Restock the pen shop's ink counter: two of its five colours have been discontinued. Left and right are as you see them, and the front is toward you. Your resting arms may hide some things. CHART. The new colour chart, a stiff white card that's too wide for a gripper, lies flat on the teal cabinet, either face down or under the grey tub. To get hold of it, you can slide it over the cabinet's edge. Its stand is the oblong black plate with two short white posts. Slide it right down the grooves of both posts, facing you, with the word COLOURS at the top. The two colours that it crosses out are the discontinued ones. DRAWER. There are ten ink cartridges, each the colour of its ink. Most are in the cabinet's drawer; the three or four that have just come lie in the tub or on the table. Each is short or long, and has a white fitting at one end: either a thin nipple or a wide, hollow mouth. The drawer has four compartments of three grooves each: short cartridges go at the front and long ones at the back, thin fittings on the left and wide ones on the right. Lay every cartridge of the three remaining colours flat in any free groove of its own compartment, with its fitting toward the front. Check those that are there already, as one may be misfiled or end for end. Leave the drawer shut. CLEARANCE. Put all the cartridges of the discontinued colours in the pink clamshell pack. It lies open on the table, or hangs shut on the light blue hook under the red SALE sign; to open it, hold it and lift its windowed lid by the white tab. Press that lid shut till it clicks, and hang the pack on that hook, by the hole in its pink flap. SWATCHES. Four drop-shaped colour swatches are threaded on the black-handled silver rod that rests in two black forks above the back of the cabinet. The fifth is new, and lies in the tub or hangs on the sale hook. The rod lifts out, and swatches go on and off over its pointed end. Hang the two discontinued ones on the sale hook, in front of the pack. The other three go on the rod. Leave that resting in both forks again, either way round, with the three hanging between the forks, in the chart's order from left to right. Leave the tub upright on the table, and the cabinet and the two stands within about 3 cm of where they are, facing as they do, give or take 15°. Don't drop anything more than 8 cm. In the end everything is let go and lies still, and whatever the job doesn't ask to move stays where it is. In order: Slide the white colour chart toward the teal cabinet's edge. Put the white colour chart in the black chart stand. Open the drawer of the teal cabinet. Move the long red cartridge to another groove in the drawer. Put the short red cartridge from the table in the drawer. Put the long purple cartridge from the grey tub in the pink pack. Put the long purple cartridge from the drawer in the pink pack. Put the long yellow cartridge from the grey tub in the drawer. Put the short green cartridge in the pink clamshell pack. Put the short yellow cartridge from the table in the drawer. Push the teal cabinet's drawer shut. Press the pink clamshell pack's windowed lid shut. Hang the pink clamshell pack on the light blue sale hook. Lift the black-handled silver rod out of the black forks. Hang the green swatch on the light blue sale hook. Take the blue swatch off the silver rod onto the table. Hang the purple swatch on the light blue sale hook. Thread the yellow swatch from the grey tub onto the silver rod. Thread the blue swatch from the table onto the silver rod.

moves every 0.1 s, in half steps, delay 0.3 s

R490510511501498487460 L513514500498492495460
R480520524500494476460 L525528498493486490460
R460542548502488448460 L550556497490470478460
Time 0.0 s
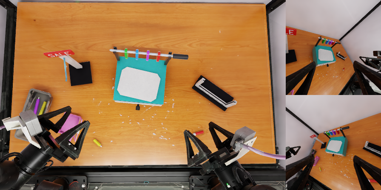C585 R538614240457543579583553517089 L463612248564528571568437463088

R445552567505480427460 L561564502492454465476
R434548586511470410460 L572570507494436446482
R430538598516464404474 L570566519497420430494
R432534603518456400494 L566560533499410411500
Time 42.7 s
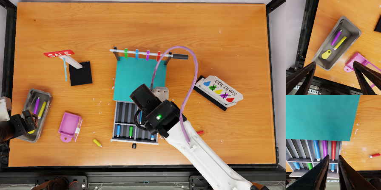C585 R515667246499600500600501491019 L398662240493598519592499538088

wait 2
R497510497
R492520494
R493524492
R489528495
R487522499
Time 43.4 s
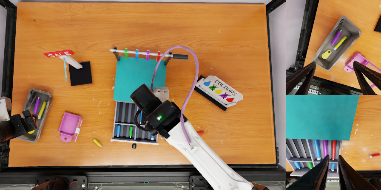C585 R515667245499600500600501491019 L398662240493598519592499538088

R488516503
R489510504
R492510503
R493510501
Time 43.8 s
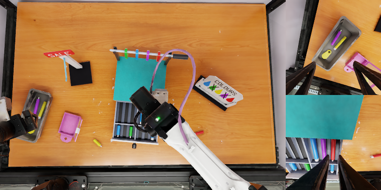C585 R515669244500600499600500492019 L398662240493598519592499538088

R493510501
R493520501
R496530500
R500538500
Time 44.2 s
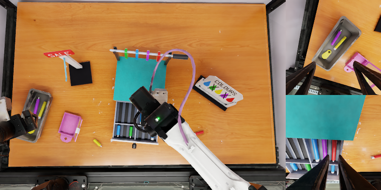C585 R514669244499600500600501492019 L398662240493598519592499538088

R500540500
R499532502
R499524502
R499516502
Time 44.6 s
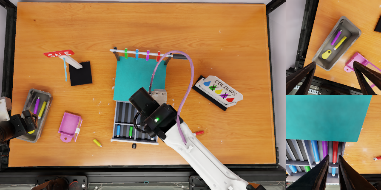C585 R514671244499600501600501492019 L398662240493598519592499538088

R500514500
R501514498496500498495
R503514499496500498495
R503512499496500498491
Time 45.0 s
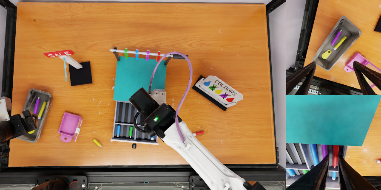C585 R513673245498600501600502492019 L398662240493598519592499538088

R503510499497500497494
R503510499
R500508500
R500508500
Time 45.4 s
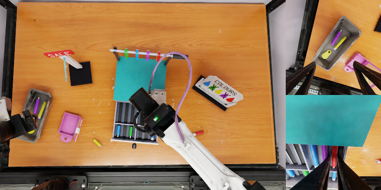C585 R514674245499600501600501492012 L398662240493598519592499538088

R500508500
R500508500
R500508500
R500488500
R500470500
R500454500
R497440501
R497446501
R501458498
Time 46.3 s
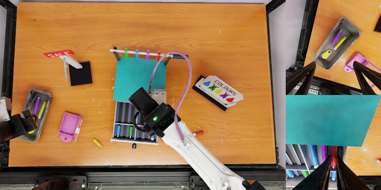C585 R514673245500600500600500492010 L398662240493598519592499538088

R489466486506498501500
R472462476513498500500
R443456480521498499500
R424452489527500499500
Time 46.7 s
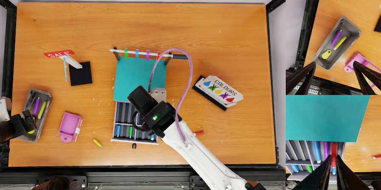C585 R513670245500600500600500492010 L398662240493598519592499538088

R415448518528504502500
R421454538526508501500
R439470542521508499500
R460476534516508494500
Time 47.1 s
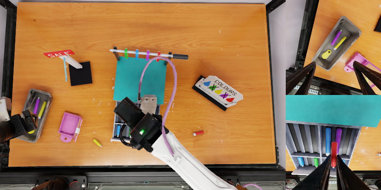C585 R504667240500600505600500496010 L398662240493598519592499538088

R470474526513506495500
R474470523512504497500
R477472520512502497500
R483474518511502496500
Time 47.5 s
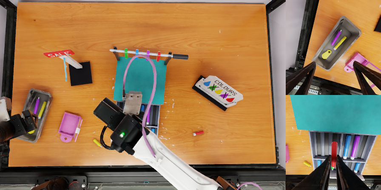C585 R492665244499599513600502494010 L398662240493598519592499538088

R486476516511502496500
R491476514508502497500
R497482512508502497500
R499486511507502499500
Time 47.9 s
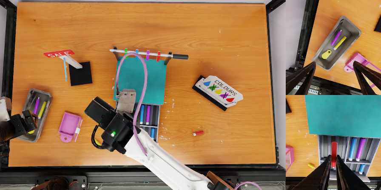C585 R488665246500599515600501493010 L398662240493598519592499538088

R499492511507502499500
R500492509507500499500
R502492510507500499500
R502490510507500499500
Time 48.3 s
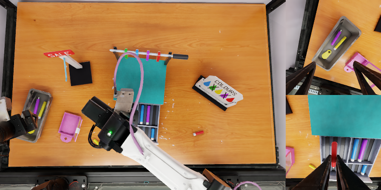C585 R487665247500599516600501493010 L398662240493598519592499538088

R502490510507500499500
R502490510507500499500
R502490510507500499500
R501490507507500499500
R500492504
R500492504
R499494502
R500494500
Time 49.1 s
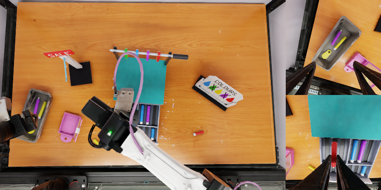C585 R487665248501598518600500492010 L398662240493598519592499538088

R500494500
R500494500
R500494500
R500494500
